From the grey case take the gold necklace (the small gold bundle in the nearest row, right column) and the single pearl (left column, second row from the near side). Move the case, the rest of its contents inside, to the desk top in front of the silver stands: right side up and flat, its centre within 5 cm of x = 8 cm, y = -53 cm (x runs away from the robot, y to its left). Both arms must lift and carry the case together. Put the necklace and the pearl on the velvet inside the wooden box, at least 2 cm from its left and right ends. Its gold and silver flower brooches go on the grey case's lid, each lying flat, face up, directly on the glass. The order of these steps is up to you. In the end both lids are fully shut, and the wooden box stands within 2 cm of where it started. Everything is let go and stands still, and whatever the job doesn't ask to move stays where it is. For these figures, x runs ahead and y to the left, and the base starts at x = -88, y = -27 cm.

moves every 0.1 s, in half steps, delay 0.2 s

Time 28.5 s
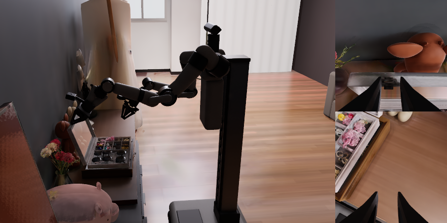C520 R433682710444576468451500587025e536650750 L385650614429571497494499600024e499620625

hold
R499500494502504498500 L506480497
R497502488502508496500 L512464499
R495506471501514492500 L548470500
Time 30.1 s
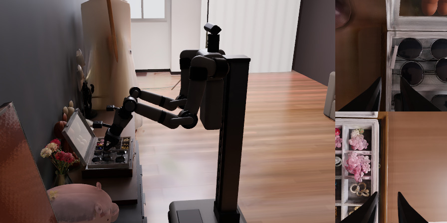C520 R428691685456590499496499600025e523652698 L427686603455589496493501600024e523645615

R495508488500500496500 L494530499501502488500
R490496497e494488479 L492512501e487482489
R492492501e497490484 L494498503
R497494494 L496492498
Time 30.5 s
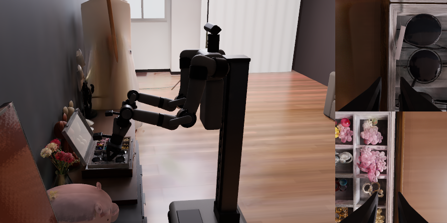C520 R427694682460592499495499600025e521650695 L429695604464593498494499600024e522644614

L497492492
L499494494
L496494496
L498496498
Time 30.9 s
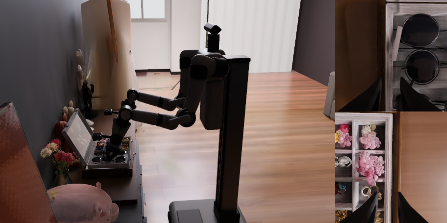C520 R427693682459591498495500600025e521650693 L428694604464593498494499600024e521643613

L498496498
hold
hold
hold
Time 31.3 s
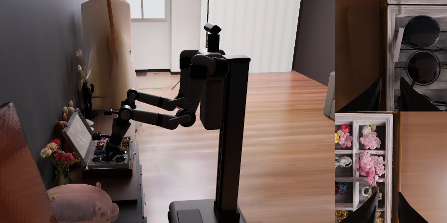C520 R427693682459591498495500600025e521650693 L428694603463593498494500600024e521643613

hold
R502500500 L500500502
R502502500
R502510502 L500504502
R502512502 L500508500
R502520500e507496485 L502516500
R504524502e508496481 L502520500
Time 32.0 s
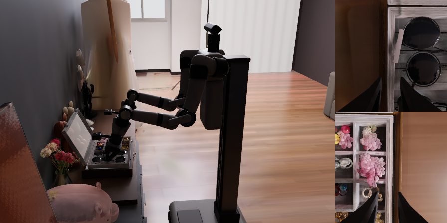C520 R426694681458591498495500600025e521650692 L428695603463593498494500600024e521643613

R504516498 L504514500
R502512500 L504512502
R500514502 L502514502
R502516502 L504516502
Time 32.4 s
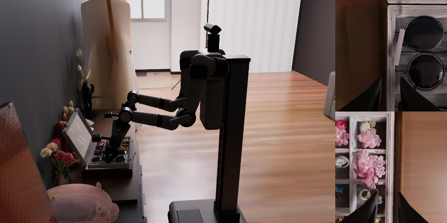C520 R427697681459591498495500600025e522649691 L427696603462593498494500600024e521643613

R504516504 L504516502e505498492
R502516504 L502516502e505496492
R502516504 L504514498
R504512504 L503504494
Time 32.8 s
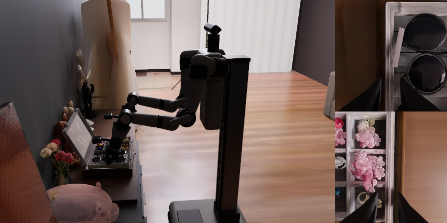C520 R426700681458591498495500600025e523650691 L428700604463593498494500600024e521643613

R502504502 L502502496
R502502502 L502502496
R502502504
R502502504
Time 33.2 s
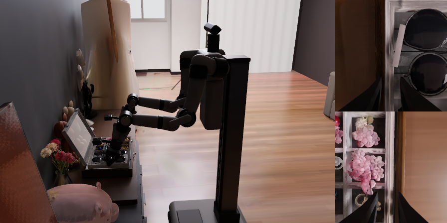C520 R426701681459591498495500600025e523650691 L428701604463593498494500600024e521643612

R504502504
R504502502
R502502502
R502502502
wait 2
R502500500500502500475 L500498500500500502476
R502500502500502500475 L500498500500500502476
R500498500500500500490 L500498500500500500490
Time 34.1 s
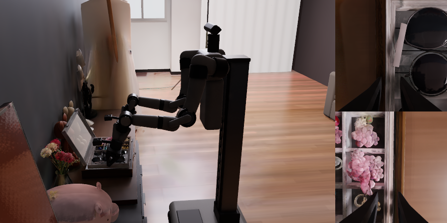C520 R427702681459591498495500600011e523650690 L428701603463593498494500600010e522643612

R500498500498500500491 L500498500500500500490
R500496500500500500491 L500498500500500500490
R500496500500500500491
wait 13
R504486500 L504486502
R506476501 L506474503
R513468511 L511468511
R513464517 L514464517
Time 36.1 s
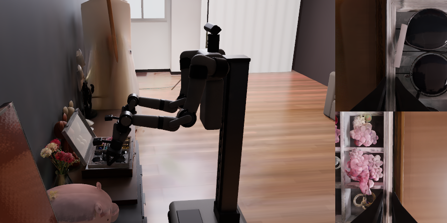C520 R428701682460592498496501600011e524650691 L429701604463593498494500600011e523644613

R519472536 L519470534
R522474548 L524476546
R523480560 L525482558
R520484564 L524486562
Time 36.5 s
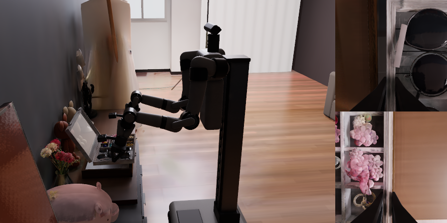C520 R435699688461592497496502600011e528654695 L435697610465593498495501600011e527648616

R505482573 L515484574502498504490
R496482586501496506491 L508482587502496504490
R488480587501496506491 L504484589502494504490e504514593
R483476581503496506491 L499482582502494504490e502506589
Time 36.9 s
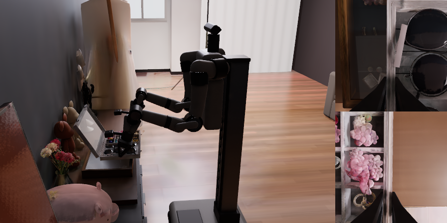C520 R439699699462592497495501600011e532657704 L440698621465594497493501600011e531653625

R479476556501496506491 L495480560502496504490
R480474540502496504491 L492478543502496504490
R482476521501498506491 L490478521501498506490
R483476507 L489480509
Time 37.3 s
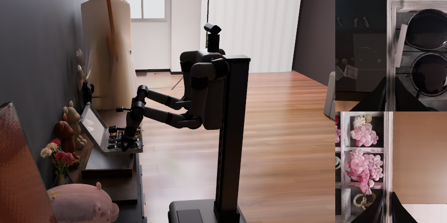C520 R439700715462592496493502600011e532658717 L442698637466594496491501600011e533656639

R484478499 L488480501
R484478499 L486480501
R484478499 L486480501
R484478499 L488482501
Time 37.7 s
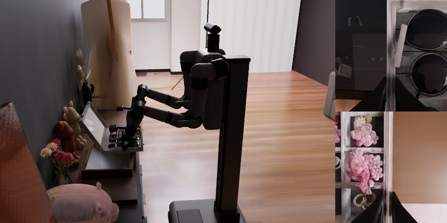C520 R439699716462592496493501600011e532658720 L443698638466594497491500600011e533656641

R486482499 L490484501
R490486499 L492490501
R496492500 L496494502
R498496500
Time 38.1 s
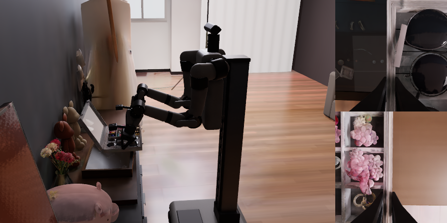C520 R438697716460592496492501600011e532658720 L441696638463593496491500600011e532656641

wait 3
B501496501
B501491501
B501487500
B501483500
